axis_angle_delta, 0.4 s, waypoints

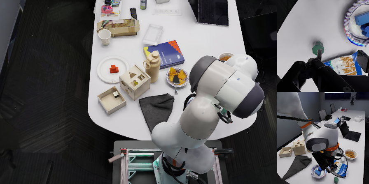R 324 -311 184, -1 1 -100, 55 83 1, 64. Camera -234 173 1378, 46 -1 -89, 0 -100 1

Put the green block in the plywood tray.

position: 1.9 -5.8 -9.5; rotation: 0.11 0.22 -0.97 8.6; gripper: 6.4
